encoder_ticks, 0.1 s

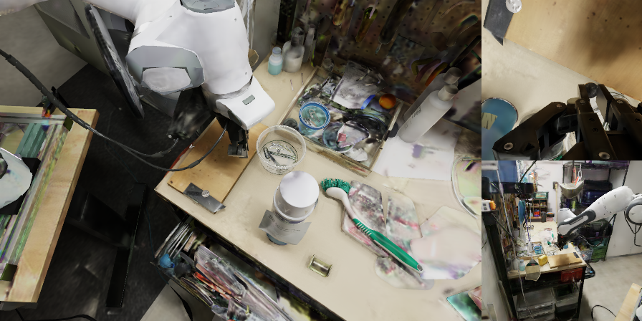R joints 16 20 -13 -104 -2 133 8, 675 30 83, 14 -10 -98, 7 99 -9, 16. Camera 687 -285 651, -3 45 -89, 100 6 0
2229,2275,1901,861,2030,3565,2140,16

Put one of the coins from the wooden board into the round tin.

2257,2330,1859,977,1998,3477,2325,0
